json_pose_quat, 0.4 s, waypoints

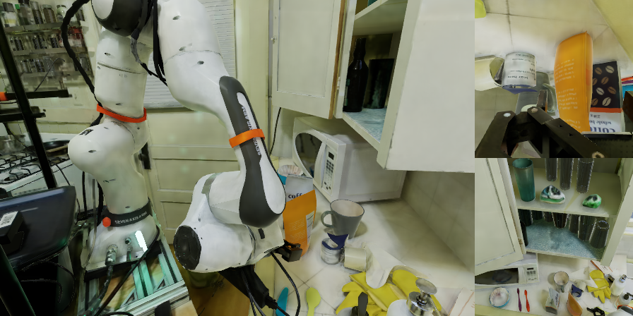R 349 -296 83, 83 24 -51, -28 96 1, 80. Camera 6 -685 529, 44 82 -37, 88 -48 -4
{"arm": {"position": [0.349, -0.296, 0.083], "rotation": [0.490, -0.121, 0.860, 0.073], "gripper": 0.080}}

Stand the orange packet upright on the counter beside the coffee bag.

{"arm": {"position": [0.302, -0.309, 0.144], "rotation": [0.501, -0.121, 0.854, 0.071]}}
